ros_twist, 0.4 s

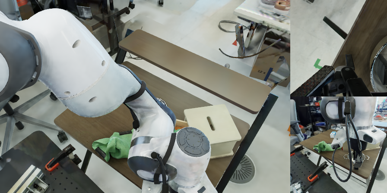R 480 -228 16, -1 0 -100, 82 58 -1, 33. Camera 224 -341 805, 47 46 -76, 70 -72 0

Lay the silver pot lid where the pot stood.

twist: {linear: {x: 0.002, y: 0.001, z: 0.002}, angular: {x: 0.00, y: -0.01, z: 0.00}}
gripper: {position: 0.032}
